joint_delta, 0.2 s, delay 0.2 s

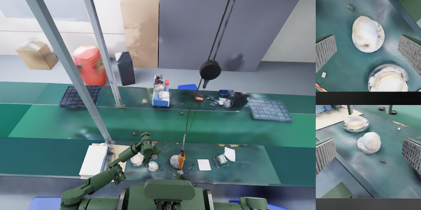R joints 103 -68 -10 126 -46 -66 -117, 245 -16 112, 64 64 -42, 71 -71 0, 85. L joints -126 -110 145 -94 -35 123 59, 341 77 103, -12 -12 -99, -71 71 0, 84. Camera -48 38 1249, 64 1 -77, 3 -100 1

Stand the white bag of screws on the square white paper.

L506499509500513498481496
